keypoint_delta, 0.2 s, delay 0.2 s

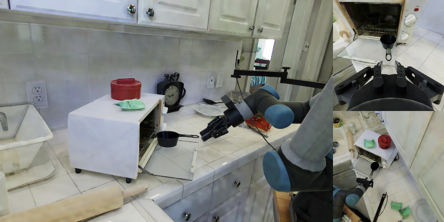R 179 357 817, -76 65 1, 2 0 100, 39. Camera 440, 2 31 95, 100 -7 0

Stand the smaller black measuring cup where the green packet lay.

R477507500499500505499500496
